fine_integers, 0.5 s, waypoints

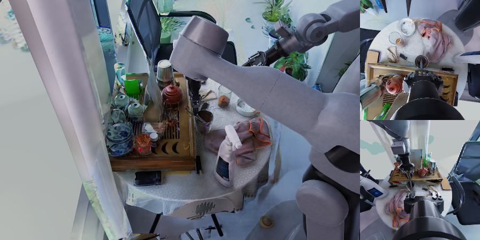R 461 -118 196, 52 47 -71, 67 -75 -1, 57. L 520 62 106, -4 -4 -100, -76 65 0, 27. Camera -17 713 974, 46 -49 -74, -73 -69 0
46072,-11796,19553,-24974,-9509,-10276,5728,51989,6194,10559,13000,-28055,346,2697

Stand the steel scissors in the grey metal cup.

46065,-11785,19554,-24972,-9517,-10280,5715,51279,5395,14075,13043,-28016,409,3568
